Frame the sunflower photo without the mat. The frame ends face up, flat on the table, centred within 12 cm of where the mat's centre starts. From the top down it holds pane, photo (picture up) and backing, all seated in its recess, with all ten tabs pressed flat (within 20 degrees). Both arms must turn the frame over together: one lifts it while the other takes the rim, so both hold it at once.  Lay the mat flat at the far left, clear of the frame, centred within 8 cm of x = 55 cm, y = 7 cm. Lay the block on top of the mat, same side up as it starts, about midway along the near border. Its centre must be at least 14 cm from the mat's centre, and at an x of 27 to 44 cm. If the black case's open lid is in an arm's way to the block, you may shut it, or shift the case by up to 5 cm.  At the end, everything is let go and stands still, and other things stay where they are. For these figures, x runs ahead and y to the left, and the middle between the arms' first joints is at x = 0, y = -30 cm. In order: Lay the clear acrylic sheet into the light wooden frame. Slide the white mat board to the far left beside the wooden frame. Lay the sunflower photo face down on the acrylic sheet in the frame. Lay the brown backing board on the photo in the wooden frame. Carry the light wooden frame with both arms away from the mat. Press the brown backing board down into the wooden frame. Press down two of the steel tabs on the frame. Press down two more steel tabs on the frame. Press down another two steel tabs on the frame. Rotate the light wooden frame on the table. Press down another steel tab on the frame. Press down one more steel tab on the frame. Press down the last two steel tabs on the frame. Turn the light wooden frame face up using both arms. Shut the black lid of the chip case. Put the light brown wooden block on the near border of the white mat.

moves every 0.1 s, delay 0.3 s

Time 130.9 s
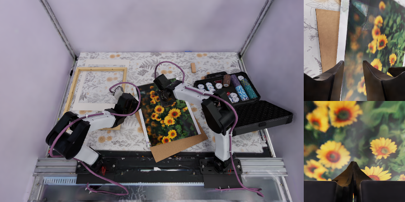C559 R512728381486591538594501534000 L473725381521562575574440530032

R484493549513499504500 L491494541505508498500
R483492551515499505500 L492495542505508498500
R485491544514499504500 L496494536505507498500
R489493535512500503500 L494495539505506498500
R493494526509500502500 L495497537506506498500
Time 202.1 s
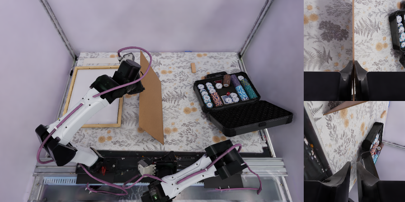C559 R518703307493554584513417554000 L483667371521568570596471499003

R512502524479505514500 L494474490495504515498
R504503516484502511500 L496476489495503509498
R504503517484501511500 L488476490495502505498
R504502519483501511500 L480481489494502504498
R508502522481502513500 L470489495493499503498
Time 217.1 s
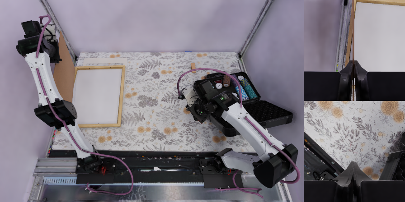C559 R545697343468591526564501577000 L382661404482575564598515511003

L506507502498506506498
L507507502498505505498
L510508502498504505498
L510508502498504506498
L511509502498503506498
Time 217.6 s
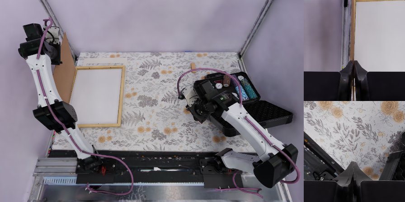C559 R545697343468591526564501577000 L383661403482573566598520504003

L509508502498503505498
L506508502498503504498
L503507502497502503498
L502507503497502502498
L502507502497502502498
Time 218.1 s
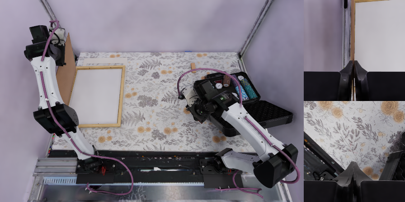C559 R545697343468591526564501577000 L386662403480572567597524503003

L502507502497502502498
L501507502497502502498
L501507502497502502498
L500506502497501501498
L499506501
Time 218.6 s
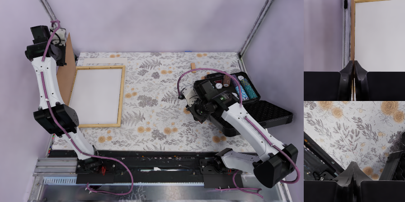C559 R545697343468591526564501577000 L387662403480572567597525502003

L499506501
L499505500
L499505500
L500505500
L500504500
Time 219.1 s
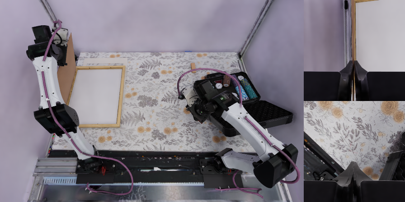C559 R545697343468591526564501577000 L387662404480572566596528499003

L500504499
L501503498
L501503497
L501503497
L501503498
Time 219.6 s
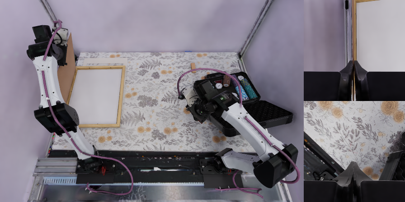C559 R545697343468591526564501577000 L386663404479572566596528500003

L502502498
L501503498
L501502498
L502503498
L502502498
L502502498
L501500498
L501498498
L500495498
L500493498
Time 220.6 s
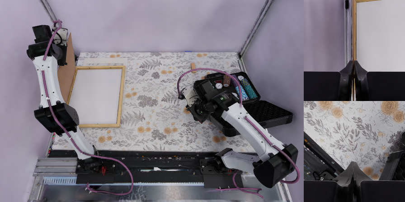C559 R545697343468591526564501577000 L386663404479572566596528501003

L506492500500497498498
L512490501500494497498
L516491502501492496498
L519491502501491495498
L519492502502491495498
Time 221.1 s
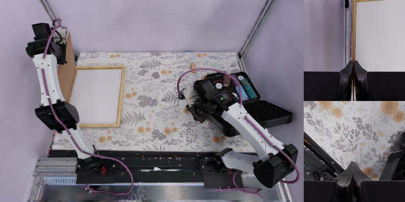C559 R545697343468591526564501577000 L386662405478574564597525504003

L517492502502491495498
L514495501502494496498
L511498499502497497498
L509500499
L508502499
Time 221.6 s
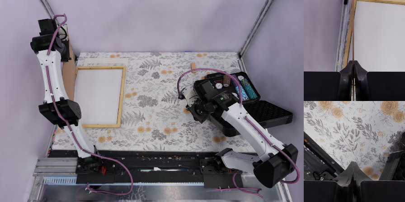C559 R545697343468591526564501577000 L390661407473575560596521517003

L509502499502503499498
L508504500502503499498
L508503501501504499498
L508502502501504499498
L501503501500507500498
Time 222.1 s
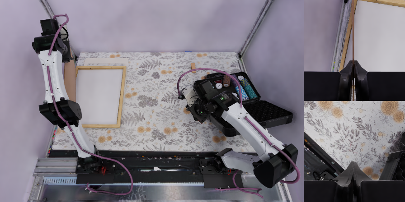C559 R545697343468591526564501577000 L391662406472574560596520521003

L496503500500509501498
L494504500500511501498
L493504499500513501498
L492503499500513502498
L492503499500513502498
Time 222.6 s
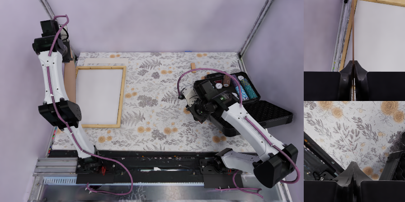C559 R545697343468591526564501577000 L390662406472574561596520519003

L494503500500511502498
L495504499500512504498
L495504498500512505498
L497505498500512506498
L497505498499511506498
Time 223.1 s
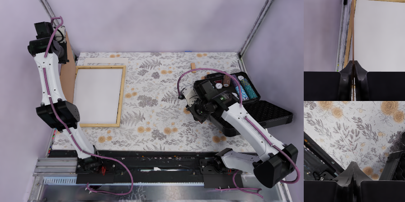C559 R545697343468591526564501577000 L388662405477574563597520512002

L498505498499510506498
L498505497499509505498
L498505498499508505498
L497504498498507504498
L497504498498507504498
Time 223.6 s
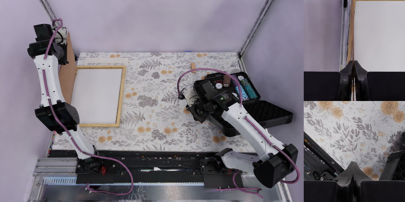C559 R545697343468591526564501577000 L388663405478573565597523506002

L497504498498507504498
L497504498498507504498
L498504498498505503498
L498504498498504502498
L498503498499503502498
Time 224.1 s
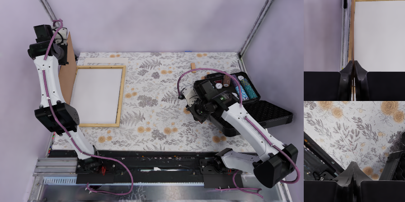C559 R545697343468591526564501577000 L388663405479572566597525504003

L498503498
L499503498
L499502498
L499502498
L499502498
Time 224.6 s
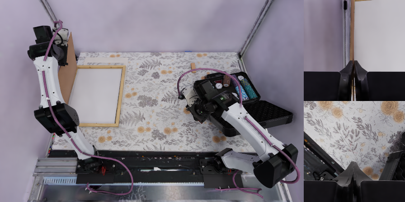C559 R545697343468591526564501577000 L387663405480572567596527500003

L499500498
L499499499
L499497499
L499495499
L499495498
L499495498
L500495498
L500495499
L500495499
L500495499
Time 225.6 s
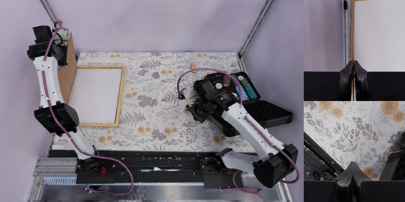C559 R545697343468591526564501577000 L387663405480572566596527500003

L500495499
L500496499
L501496500
L501496501
L500496501
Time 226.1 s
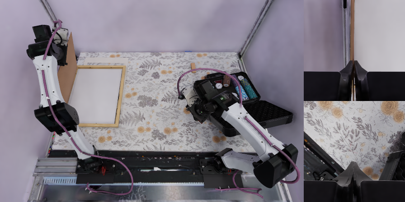C559 R545697343468591526564501577000 L387663404481573565596526499002

L500496500
L499496500
L500496501
L500496501
L500496501
L500496501
L499497501
L499497501
L499497501
L500497501
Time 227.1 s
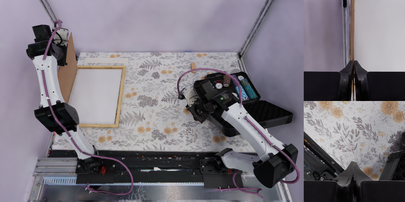C559 R545697343468591526564501577000 L387663404481574565596526499003

L500497501
L500497501
L499497501
L500497501
L501497501501501500498
L503497500
L505497499501503500498
L507497499501504500498
L506499500500503500498
L505500502
L504501503499502500498
L504502505
L504503505
L504505505
L504507505498503500498
L504508505498503500498
L504508505498502500514
L505508505498502500508
L504508505499502500507
L504508505
L504508505
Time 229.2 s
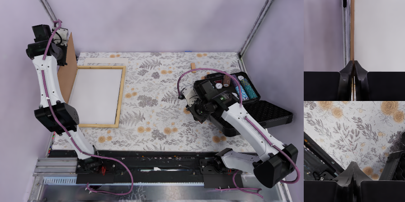C559 R545697343468591526564501577000 L387663404481574565596526499012

L504508505
L503508504
L501506503
L499504502
L499502501
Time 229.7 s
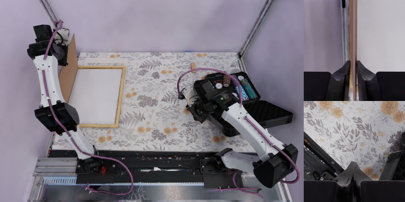C559 R545697343468591526564501577000 L388664405482574565596526498011

hold
L499502501
hold
hold
hold
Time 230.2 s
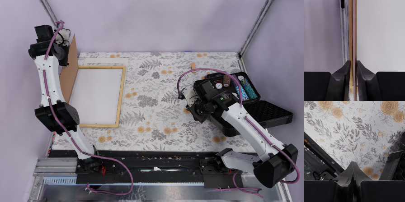C559 R545697343468591526564501577000 L388664405482574565596527497011

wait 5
L504506500500500504500
L509511500502500508500
L521513498502500512500
L530501497505500516500
L533485499510500520500
L530480499512498521500
L525486498511496520500
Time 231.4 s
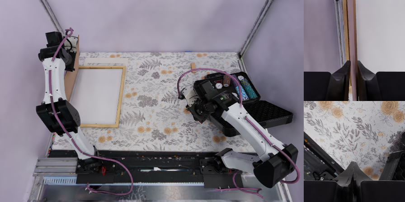C559 R545697343468591526564501577000 L394677405479578559595532492011

L522492498510495519500
L520496498509495519500
L520497498509494518500
L519497497510494516504
L518497497510494515500
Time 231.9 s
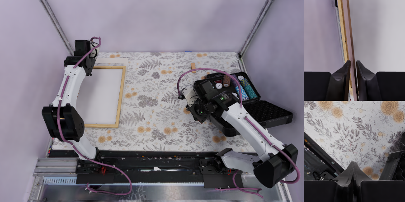C559 R545697343468591526564501577000 L409682405466570563584552488011

L518500497510494513500
L518501497510493512500
L519508498510493509506
L520515498508493507506
L520524499507493505500
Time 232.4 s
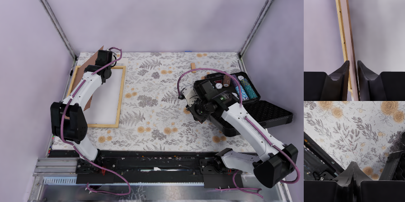C559 R545697343468591526564501577000 L420690404456561566574567487014

L519530499506494503507
L517531499506494501507
L515531499506494499505
L513531499506493498507
L512533499506494497506
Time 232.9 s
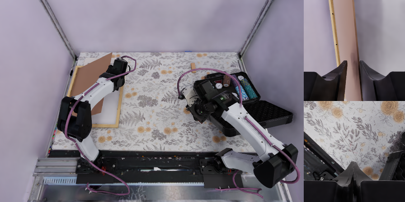C559 R545697343468591526564501577000 L430702404453557567570571489026

L510529499506494497505
L507526500506495495506
L505523501505495493506
L504516501505495493506
L504511501504496493500
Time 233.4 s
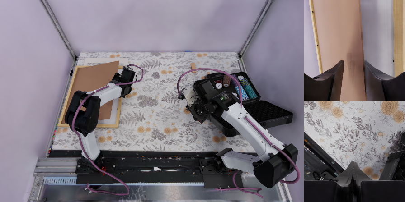C559 R545697343468591526564501577000 L436718403453559566572568490034

L504508501504497494500
L504506501503497494500
L508505501503498495500
L511503500502498496500
L515501500502498497500
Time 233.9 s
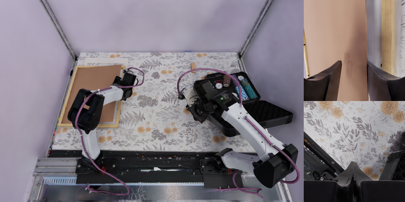C559 R545697343468591526564501577000 L437724403455560567576564494040

L518499500502498498500
L518494501502498499500
L515489502502497499500
L515488502502498499500
L516487501502498499500
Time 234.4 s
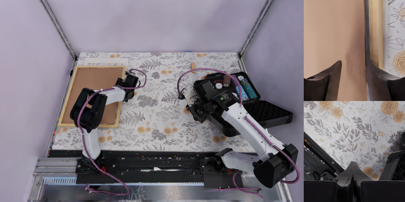C559 R545697343468591526564501577000 L440727403456561566578563494040

L516488501502498499500
L515489500
L511491499
L505493498
L502493498
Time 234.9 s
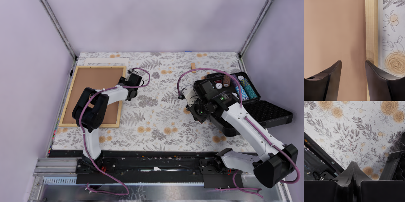C559 R545697343468591526564501577000 L445724404457560568579562495040

L501493498
L501492499
L501492499
L501492499
L501493500
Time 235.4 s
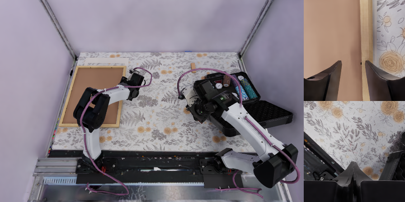C559 R545697343468591526564501577000 L446725403457561567579561495040

L499495499
L498498499
L498499499
hold
hold
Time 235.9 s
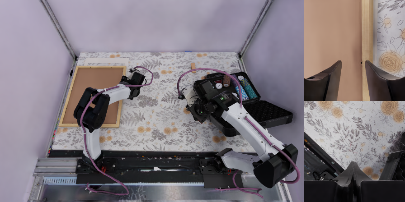C559 R545697343468591526564501577000 L447723403456560567579562497040

hold
hold
R485503503500504502538 L487499506500500496500
R471506506500508503538 L474498511500500493500
R458508510500511504532 L462497515500500490500
R465508510500510503500 L468496513500501491500
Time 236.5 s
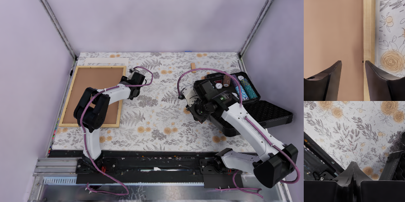C559 R545697343468591526565501576006 L446723403455560566578562497040

R464506513501513504500 L469493512500503490500
R462503516503515505500 L473490514501505488500
R453503516503515506500 L470490516501506486500
R462501515503512506500 L475490513502505489500
R461500516503513506500 L473489514502505489500
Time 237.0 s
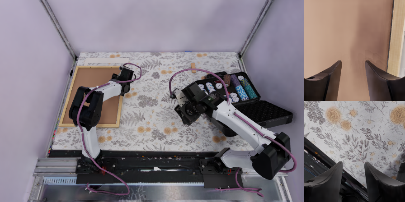C559 R533701344469591527572503570038 L434724407457565563583556499040

R460499516503514506500 L475488516503506488500
R451501517503515506500 L471486520503507487500
R461501513503512505500 L476483518505506489500
R462502514503513506500 L475480522506505489500
R460501514503514506500 L477482521505507488500
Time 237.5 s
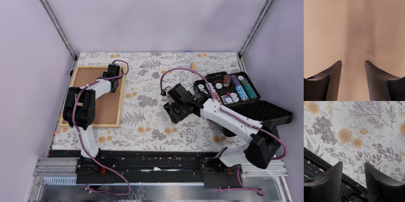C559 R519704347469590531580506560038 L421725410464572559589546498040

R451502516503515507500 L473482524505507487500
R460502513503511505500 L477486519503506490500
R462503513503512505500 L473494515501506490500
R461502514503513505500 L476502513498507489500
R452502516503515506500 L472504515497508487500
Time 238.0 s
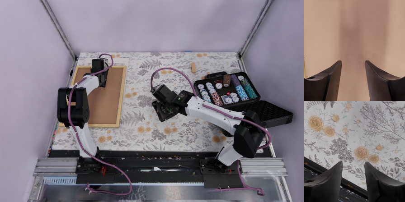C559 R505707351470589535586510549038 L407719417470572563593536503040

R462502512503511505500 L477503511498506489500
R463504511502512505500 L474501510499506489500
R462503511502513505500 L476500511499507489500
R453503514503515505500 L473499517499508487500
R463504509502511504500 L479500513500507489500
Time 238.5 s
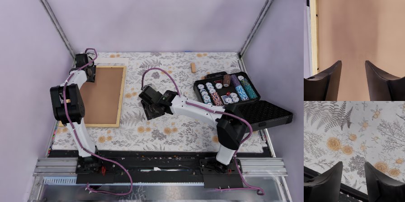C559 R492709354472588539591513538038 L394718421476575562596527505040

R466506508502512503500 L476501509499506489500
R466505509502513503500 L477502507498507488500
R456505513502515504500 L472499514499507487500
R467506508502511502500 L481501510500507489500
R471510505501512501500 L481506504499506488500
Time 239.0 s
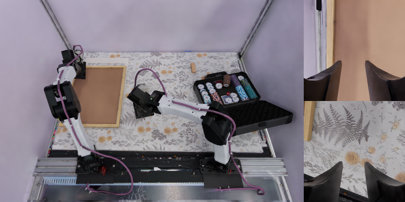C559 R478711358472586543595518526038 L383717427484577561598517504040

R471509506500513501500 L485511502498507487500
R461508510501514502500 L483509509499507486500
R471508506501511501500 L490508507500507488500
R477515503500512500500 L492516500499506490500
R483517501500512499500 L496520497499506493500
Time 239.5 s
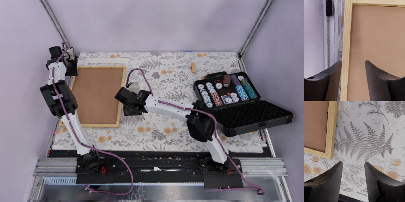C559 R462712362473584547596524514038 L372718432492578561600507504040

R478515505501513501500 L496520501501506495500
R483515503501511500500 L496516504503506496500
R490517500501508498500 L498509505504506496500
R495516500501505497500 L499501506505506497500
R496515501502503497500 L499498506505506498500
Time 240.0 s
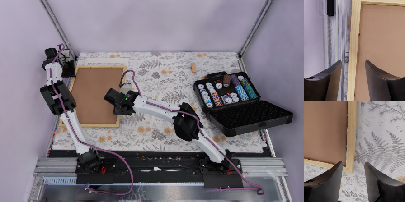C559 R452717364475583550596527502038 L368725432497582558600501504040

R496514501502502498500 L498498506505505498500
R496513500502502498500 L498498506505505498500
R495512500 L498497506505505498500
R494511500 L498497506505504498500
R493511500 L499497505504503498500
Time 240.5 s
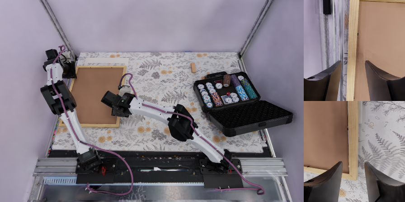C559 R450722365478584550597526498038 L368726432498582558600501502040

R493508501 L501497504503502499500
R493505501 L503498503
R494502501503501500500 L503499502
R495501501503501500500 L502500500
R495501501
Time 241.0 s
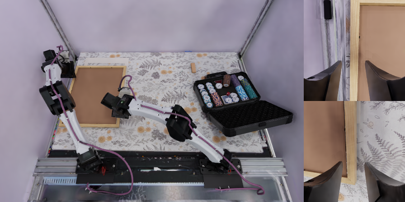C559 R450726364480585549597525497038 L367725433502579561600499499040

R497502500
R498503500
L500501498
L500501498
L500501498
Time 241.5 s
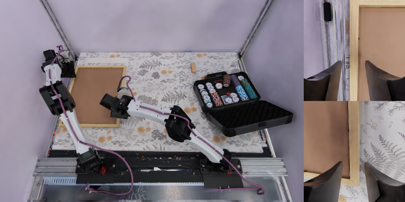C559 R448726364480584551597525498038 L367725433502579562600499499040

L500501498
L500501498
L500501498
L500501498
hold
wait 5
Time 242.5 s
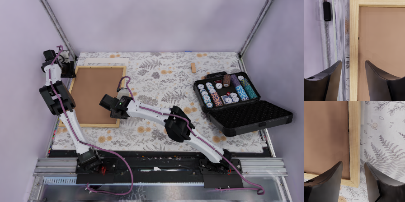C559 R448726365480583552597525497038 L367726433502579561600499499040

L499498500
L500498500
L500498500
L500498501
L500497501
L500497501
L500497501
R500505499 L501501502
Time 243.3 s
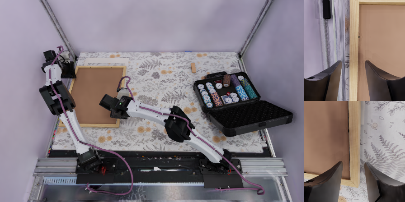C559 R448726365480583552597525497038 L367726433502579561600499499040

R500509499500500498500 L501504502
R499512498 L502507503
R500514499 L502509502
R501515499 L502511502
R501511499 L502510502
R500513499 L502510502
R501516498 L502511503
R502517498 L502510502
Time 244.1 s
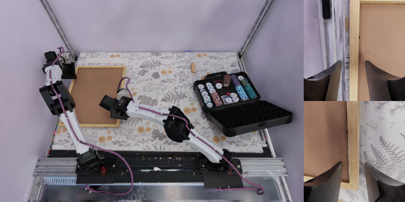C559 R448728365480583552597524497038 L367729433501579561600499499040

R503516498 L502508502
R502513498 L502507502
R502512498 L503506502
R503512498 L503506501
R503512498 L503507501
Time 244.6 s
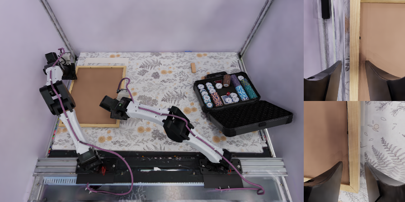C559 R447729365480583552597525497038 L367730433501579561600499499040

R503511498 L503506501
R502507498500500499462 L503505501499501499460
R501503499500500499462 L502504501500501499460
R503503498500500498475 L502504501500501499474
R503502498499500498484 L501504501499501500485
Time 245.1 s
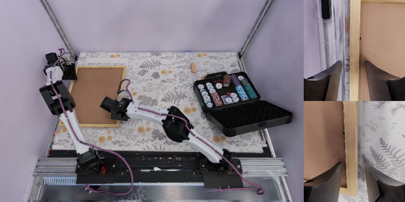C559 R447732365480583552597525497026 L367730433501579562600499499027

R503502498499500498484 L501504501499501500485
R503502498499500498484 L501504501499501500485
R503502498 L501504501
R503502498 L501504501
R503502498 L501504501
R503502498 L501503501
R503502498 L501503500
R502502499 L501503500
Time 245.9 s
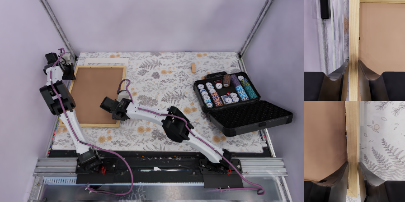C559 R447732365480583552597525497018 L367730433502579561600499499016

R502502499 L501503500
R502502499 L501503500
R502501498 L501503500
R502501498 L501503500
R502493499 L501494500
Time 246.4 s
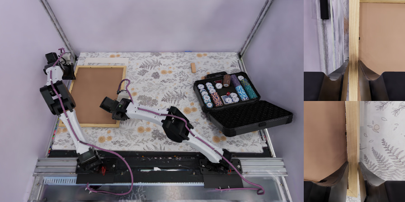C559 R447732365480583552597525497018 L367730433502579561600499499016

R502483499 L501485500
R502476498 L501478500
R501468498 L500470499
R500463499 L497464499
R497460501501499504490 L494459501504499501490
R495464502502500505490 L492457502505498502490
